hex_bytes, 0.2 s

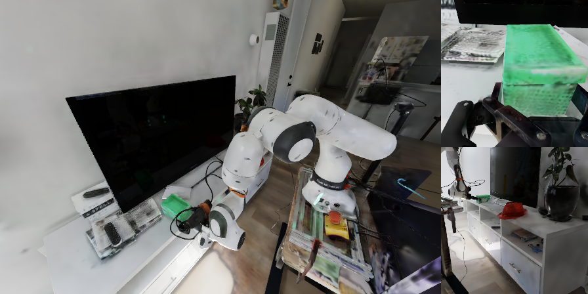R -178 723 484, -79 30 54, 57 1 82, 87. Camera 958, 1 53 85, 100 -2 0

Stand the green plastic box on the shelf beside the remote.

80080080080080080000D
